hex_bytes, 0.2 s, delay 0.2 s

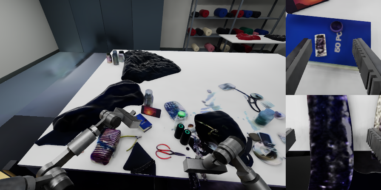R 276 726 274, 2 98 21, 100 0 -7, 64. L -32 654 577, 49 69 53, 72 1 -69, 35. Base. Camera 763, 0 61 79, 100 0 0

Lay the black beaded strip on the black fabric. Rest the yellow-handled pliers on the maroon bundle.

8008008008008008004E26F289F82176D75F8C99C2800800800
